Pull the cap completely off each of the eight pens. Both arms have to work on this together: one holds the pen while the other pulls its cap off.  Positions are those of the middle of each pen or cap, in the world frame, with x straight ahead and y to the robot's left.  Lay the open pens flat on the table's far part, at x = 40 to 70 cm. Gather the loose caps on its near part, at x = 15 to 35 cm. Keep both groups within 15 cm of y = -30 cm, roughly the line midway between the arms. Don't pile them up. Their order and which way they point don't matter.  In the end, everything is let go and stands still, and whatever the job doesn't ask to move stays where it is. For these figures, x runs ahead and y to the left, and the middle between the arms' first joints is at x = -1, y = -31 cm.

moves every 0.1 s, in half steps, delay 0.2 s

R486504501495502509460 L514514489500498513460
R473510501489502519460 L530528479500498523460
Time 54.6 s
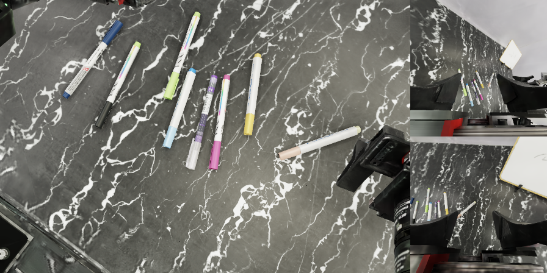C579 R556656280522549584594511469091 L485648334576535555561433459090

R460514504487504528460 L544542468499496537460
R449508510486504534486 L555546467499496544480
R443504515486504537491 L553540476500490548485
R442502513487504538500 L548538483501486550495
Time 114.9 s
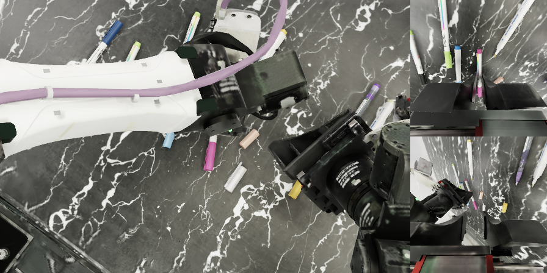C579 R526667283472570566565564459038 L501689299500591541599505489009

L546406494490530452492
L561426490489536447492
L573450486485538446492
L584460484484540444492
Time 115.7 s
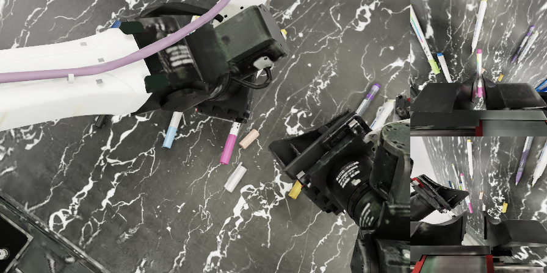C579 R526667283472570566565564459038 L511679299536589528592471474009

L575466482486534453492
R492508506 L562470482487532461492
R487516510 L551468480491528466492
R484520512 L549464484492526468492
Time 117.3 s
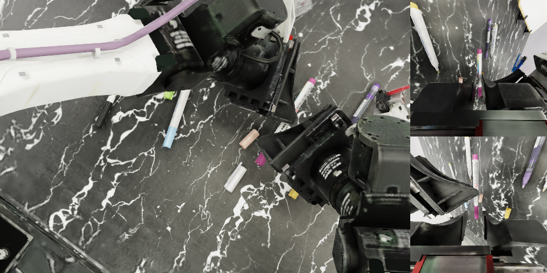C579 R522673286472571565566564460038 L526677297568573502568437462009

R496506498 L507482505
R498506497 L505486503
R499508496 L502488503
R499506496 L501492502
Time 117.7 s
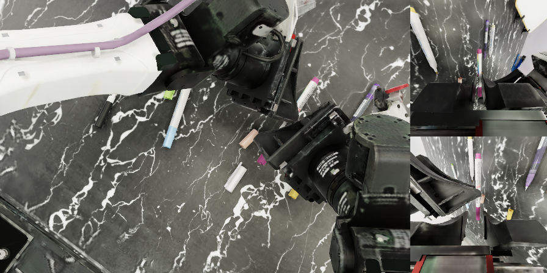C579 R522672287472569566565564460038 L526676297569572502567437461009

R500502497 L500492503
L500494503
L498494501
L498494501
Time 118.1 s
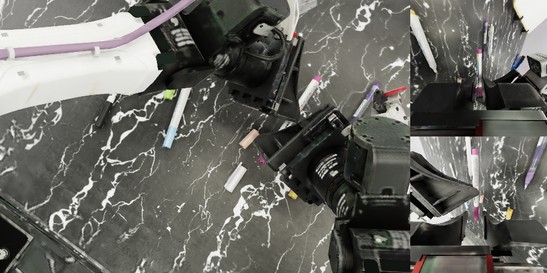C579 R522673286472570566565564459038 L527676297570572502567437461009

L498496501
hold
L498504501
L498506501
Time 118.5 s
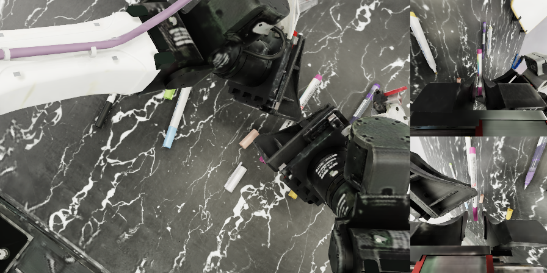C579 R522673286472570566565564459038 L527675297570571502566436460009

L498506501
L498504501
L497504500
L499504498
R500500500500500500462 L499504498
R500500500500500500462 L499504498
R500500500500500500475 L499504498
R500500500500500500491
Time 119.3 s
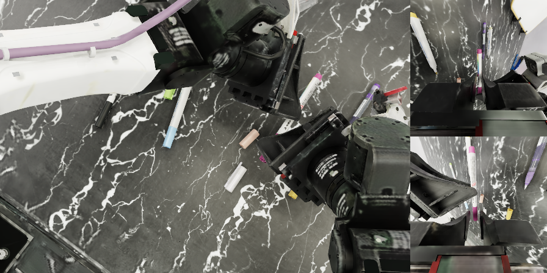C579 R522673286472570566565564459018 L527675297570571503566436460009

R500500500500500500491
R500500500500500500491 L499504498
R487498480494494505491 L511504517503494498492
R473498463489488509491 L524504537509488493492
R462498446485484510491 L535502554513484490492
R451498429480480513491 L547502570517480486492
R444498417478478515491 L556500581519478485492
R439496413481476515491 L557498588520478484492
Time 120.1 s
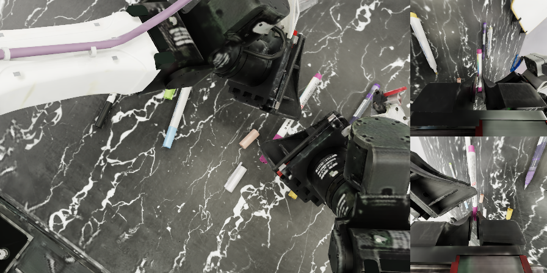C579 R521673285472571565565564459010 L527675298570571503566437461009

R468492444482486496491 L520504574518488501492
R501492472484494480491 L486516562518496519492
R521494491484500464491 L455526559518502536492
R535494506487502454491 L433540558520506548492
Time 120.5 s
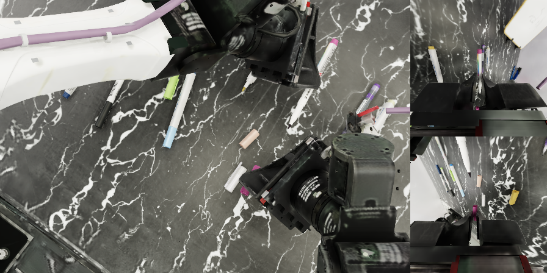C579 R515675275464576553566561456010 L533673309573567517567437460009

R538508506483502450491 L420554553517508558492
R540526499478504446491 L410564548517508563492
R538540493474504444491 L406568546516508566492
R537542489474504441491 L403566546515508567492
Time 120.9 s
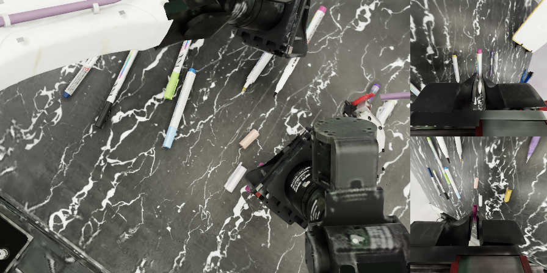C579 R517673277479584549575547453010 L528670319562574524575453453009

R534536491477502445491 L413574541515506564492
R532530492481502446491 L422582534513504561492
R529522492485502456491 L433582522511504553492
R528520493487502464491 L450578511506504543492
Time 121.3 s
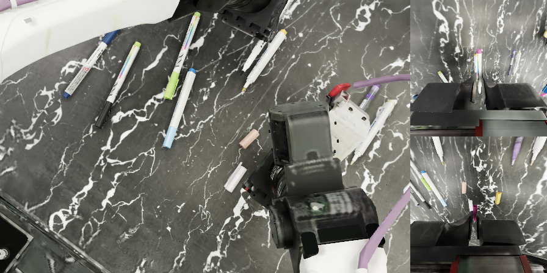C579 R518679277500592539583522449010 L518674326543585531582477448009

R525516496489502470491 L464568506506502533492
R522514498493502475491 L478558502505502526492
R517512499494502479491 L483554501505502522492
R513508497496500482491 L487550500502502519492
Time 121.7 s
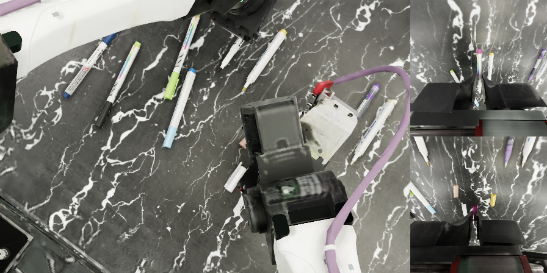C579 R519683276513593534585508448010 L512681329529590534584492447009

R513510500497502487491 L491550495500502516492
R511510501497502490491 L492548493500502513492
R511514501498502491491 L494548492499502511492
R510514503499500493491 L494546492499502511492
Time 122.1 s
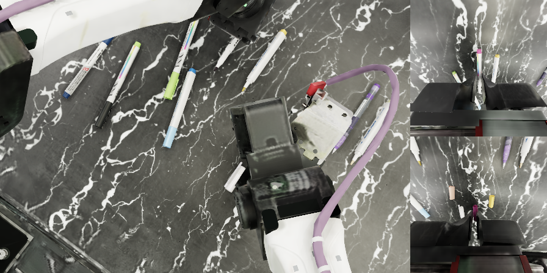C579 R520685276518593532585501448010 L510685330524590536585499447009

R508508504499500493491 L495544491499502508492
R508504504501500494491 L497542492499502508492
R508506501499500493491 L497538492499502508492
R508504501499500493491 L497536492499502508492
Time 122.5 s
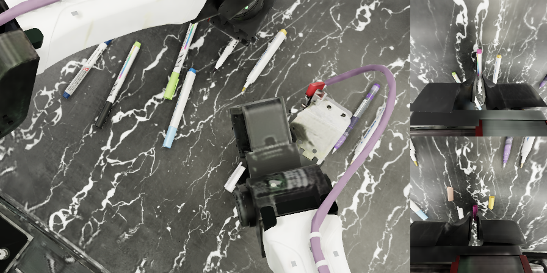C579 R520686276519593532585500448010 L510687330522591536585500448009

R508504501499502493491 L495536491499502508492
R507504502 L495536491499504508492
R504502502 L497532492498502507492
L496524495
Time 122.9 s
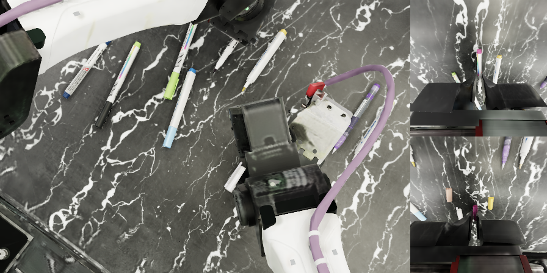C579 R520687276520593531585499448010 L510687330522591536585500448009

R500494503 L496512498
R500494503 L497504500
R500494503
R500496503 L496502498
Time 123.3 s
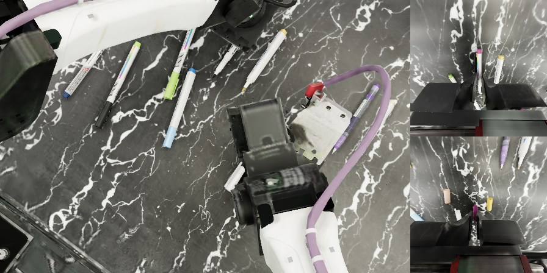C579 R521688276523592531585497447010 L510691329520592535584502447009

R498496501 L496500498
L496500498
hold
hold
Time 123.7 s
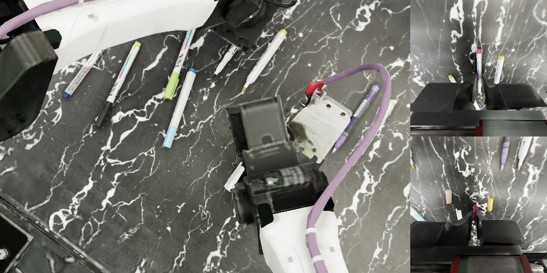C579 R521687277522592532585497447010 L510691330520592535585502447009

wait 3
R500500500501500502514 L496500498500500500514
R500498500501500502512 L497500500500500500513
R500498500501500502511 L497498500500500500512
hold
L502498496
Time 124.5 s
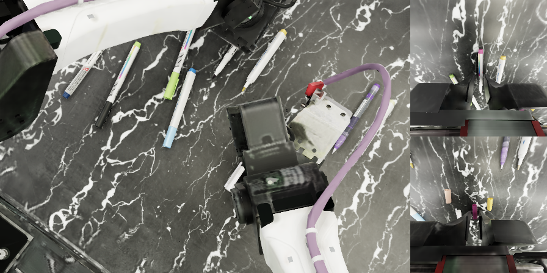C579 R521687276523592531585497447021 L509691330519591536585504447020

L502498496
R500466500 L502468496
R500432500 L502438496
R498414501506500508500 L498402494499498498500
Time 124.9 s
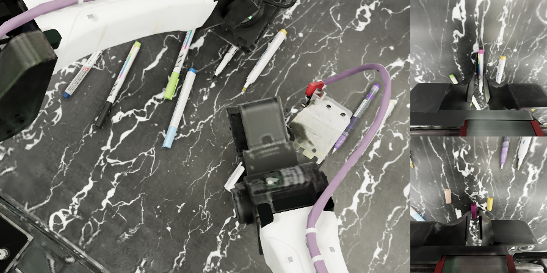C579 R521687276523592531585497447022 L509691330519591536585504447021

R498402504512500516500 L498368497500494497500
R501418502518500526500 L474374500505484493500
R500438503520498532500 L445398495505474493500
R504466502518500529500 L435436492503474495500
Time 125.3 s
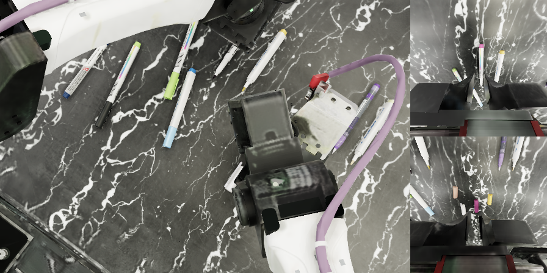C579 R520678277519592534585501448022 L508685329517593534585504447021

R501482504518498532500 L424478494503470500505
R497484512522494534500 L424506504503468500505
R494482515521494530500 L441510509504470499500
R496474521525494531500 L457506516509472495500
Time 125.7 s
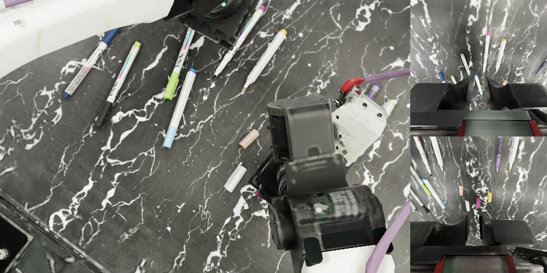C579 R522672277508591541582517446022 L499677325516592535589502454024

R495470527528494532500 L477498523513474490500
R496474524526494530500 L482500522513476490500
R497476522526494530500 L489502524511480491500
R497474522527494527500 L498502527512482493500
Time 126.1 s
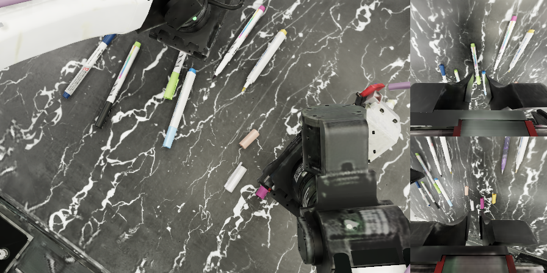C579 R523671278496588548579532447022 L490682323509594534593504463025

R495474522525494526500 L504500525512486493500
R496474521524496524500 L506498523512486493500
R495474519522496518500 L505496522511488494500
R496474518522496521517 L506496521509490495500
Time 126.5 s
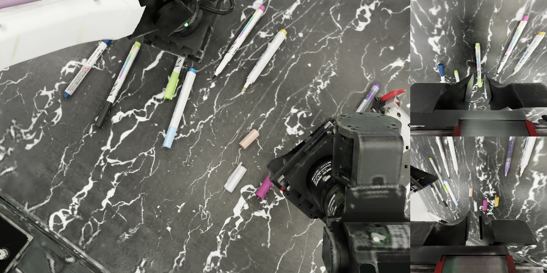C579 R524671279487584553574544450022 L489685323508593535595504468025

R498472520524496524517 L506500521509492495500
R500470523526498530512 L503504520509492495500
R499474518523498523500 L502504519508492497500
R494472515518498516500 L502498519508492497500
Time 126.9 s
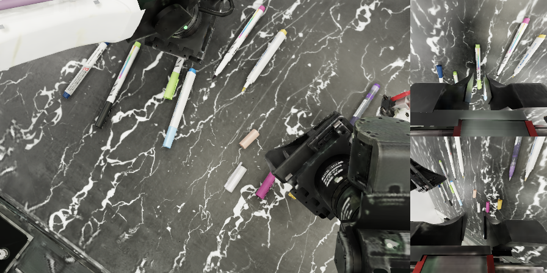C579 R525670281479578559570554454038 L489687323509593537595503470025

R489474511516496510500 L506492521509494498500
R491476507512496509500 L503492520507494499500
R492480506511498507500 L502492519507494499500
R494482505509498505500 L502492519507494499500
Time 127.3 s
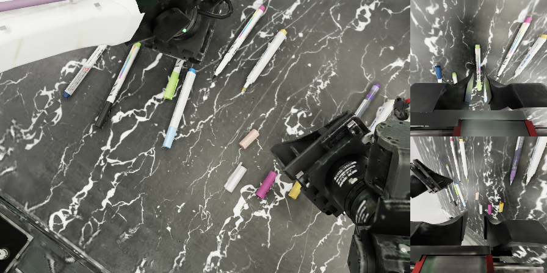C579 R527670282476574563566560455038 L489688323509592537595502470025

R495484504508498504500 L504492518506494498500
R497488502505498503500 L504494515506494498500
R498496501 L506494511
L506494508
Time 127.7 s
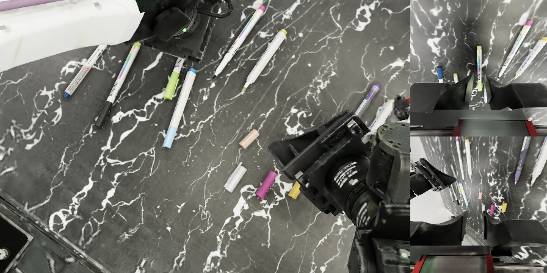C579 R525667283473571566565563458038 L489688325508592539596503471025

R500504497 L505494503
R502504499 L505496503
R502504499 L507496502
L507496502
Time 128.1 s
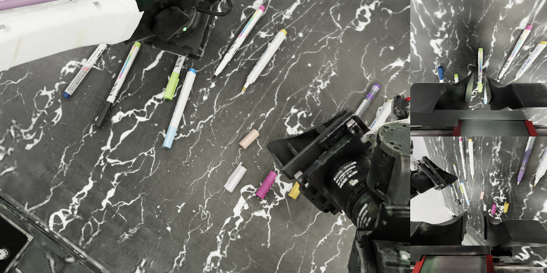C579 R525667283472570566565565460038 L489687325508591540596504473025

L504498502
hold
hold
hold
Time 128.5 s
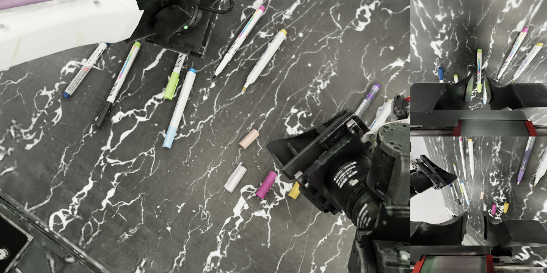C579 R525667283472570566565565460038 L489687326509591541596503473025

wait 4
L498514494
L495526491498504501500
L494534492
L490544487
L486550486494502505500
L486552486494502505500
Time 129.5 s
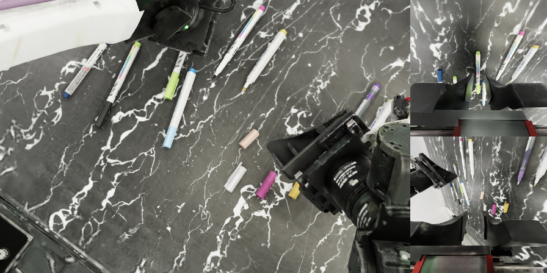C579 R525667283472570566565565460038 L491687327511590542596501473025

L486550486494502505500
L486548486495504504500
L486540486495504504500
L486536486495504504500
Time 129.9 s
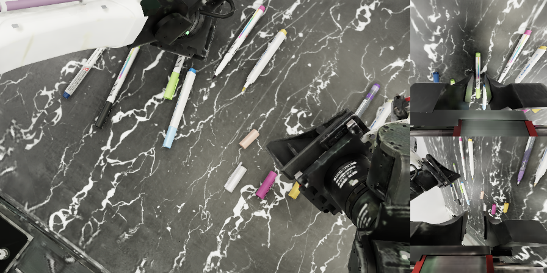C579 R525667283472570566565564460038 L491691327510590542596501473025

L485536484494502505475
L485536484494502505475
L484536482493502508485
L480536480493502508492
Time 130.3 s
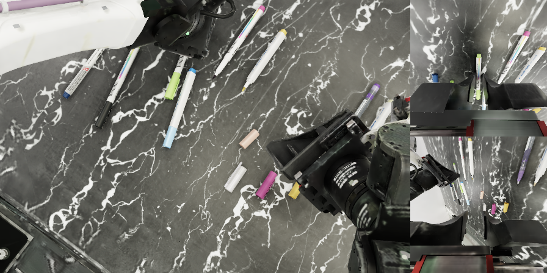C579 R525667283472570566565564459038 L491691327511590543596501473016

L480536480493502508491
L480536480493502508492
L481506482492502509491
L480476480492502509491
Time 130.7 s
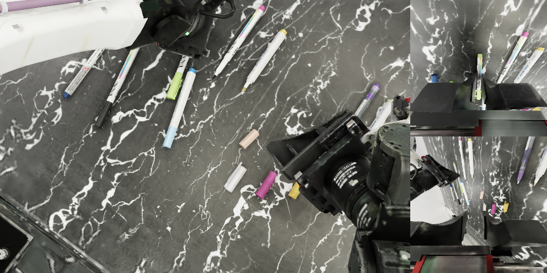C579 R525667283472570566565564459038 L491691327512589543596500473010

L480460480492502509491
L482432481491504505491
L488404484493506498491
L497382490494508489492
L521386475493512478492
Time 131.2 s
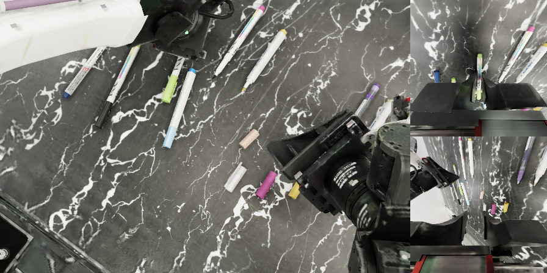C579 R525667283472570566565564459038 L490690326509591540596502473010

L543404458488516469492
L544436450486518473492
L556458438484518470492
L569468433483520465492
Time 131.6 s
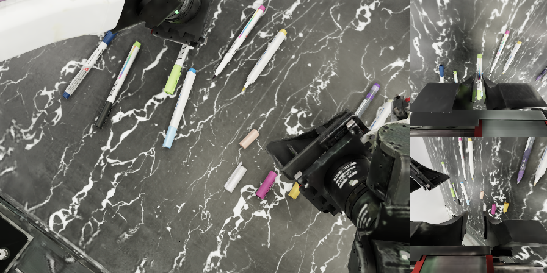C579 R525667283472570566565564459038 L492678326517590539596494471010

L573470435484518464492
L579474432483518460492
L581478431482516458492
L574478436483516460492
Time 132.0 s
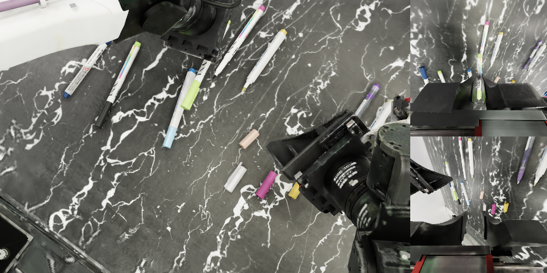C579 R525667283472570566565564459038 L501676318532590529591479464010

L582476433482516458492
L586478432481518456492
L577480439482516461492
L573486437480516465492
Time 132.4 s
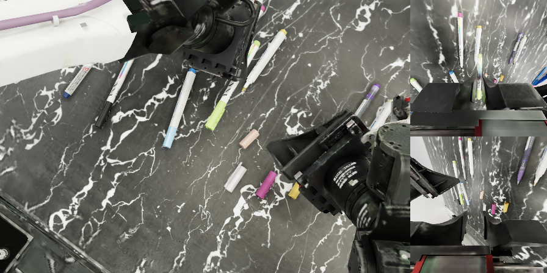C579 R525667283472570566565564459038 L509677312546586522585465461010

L564494442479514470492
L555500447480514475492
R494508505 L544504450482512481492
R489516509 L535500457486510483492
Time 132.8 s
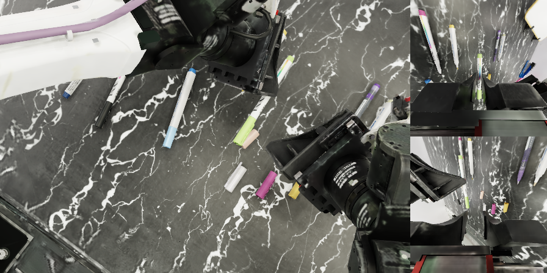C579 R525667283472570566565564459038 L520675305562578513575447460009

R486520511 L530498464488510484492
R486518514 L524498466489510486492
R486508514 L516500472490508490492
R486504514506500498500 L510500474491506495492
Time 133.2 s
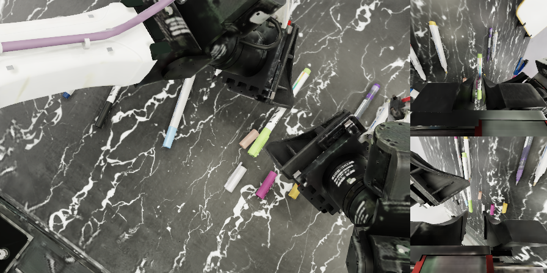C579 R525670283472571564564564458038 L525675301567574507570440460009

R487506513 L506500475492506496492
R486510514 L504502476493506498492
R484512512 L504502476493506498492
R486510511 L503502478495506497492
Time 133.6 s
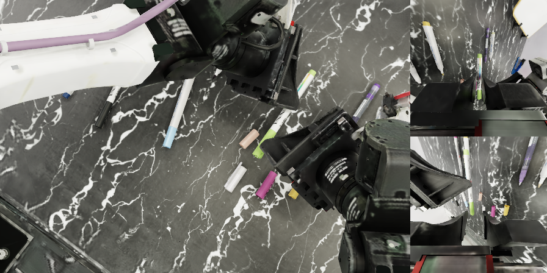C579 R523671284472571565565564458038 L526675301569572506568438461009

R491504507 L502502480496506498492
R492500506 L500502487
R494500505 L501498494
R494500502
